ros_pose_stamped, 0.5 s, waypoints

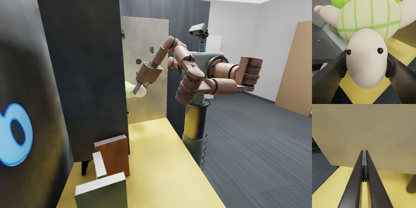R 316 -268 231, -17 96 -21, 98 18 -1, 0. L 473 75 484, 42 -36 -83, -81 -56 -16, 51. Camera 675 925 722, -33 -88 -34, -94 35 0
right_pose: {position: {x: 0.3165, y: -0.2678, z: 0.2308}, orientation: {x: -0.502, y: -0.595, z: -0.399, w: 0.484}}
right_gripper: {position: 0.0000}
left_pose: {position: {x: 0.4730, y: 0.0747, z: 0.4837}, orientation: {x: 0.838, y: -0.463, z: 0.282, w: 0.060}}
left_gripper: {position: 0.0511}

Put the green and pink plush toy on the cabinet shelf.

right_pose: {position: {x: 0.3165, y: -0.2677, z: 0.2307}, orientation: {x: -0.503, y: -0.595, z: -0.399, w: 0.484}}
right_gripper: {position: 0.0008}
left_pose: {position: {x: 0.5806, y: 0.0063, z: 0.4518}, orientation: {x: 0.871, y: -0.396, z: 0.290, w: 0.030}}
left_gripper: {position: 0.0109}
